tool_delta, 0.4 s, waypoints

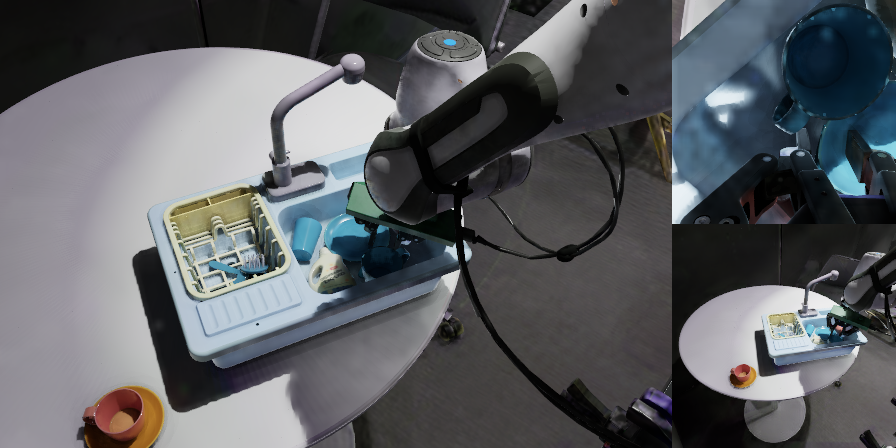R 72 718 587, -14 99 5, -95 -14 28, 29. Camera 772, 0 76 65, 100 0 0

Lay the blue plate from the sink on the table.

R500500499500500500498
